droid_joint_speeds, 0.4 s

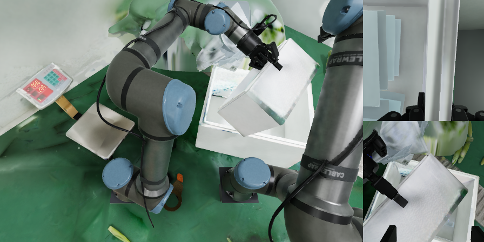R joints -103 -60 -84 -99 96 -13, 286 -425 826, 47 -1 -88, 1 -100 1, 88. L joints -117 -111 -74 -112 24 29, 352 -351 642, -56 -75 -35, -21 -28 94, 24. Camera -194 17 1204, 49 -1 -87, 0 -100 0

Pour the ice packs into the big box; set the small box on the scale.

[0.00, 0.00, 0.00, 0.00, 0.00, 0.00, 0.00, -0.06, -0.10, 0.05, 0.09, -0.11, -0.05, 1.00]
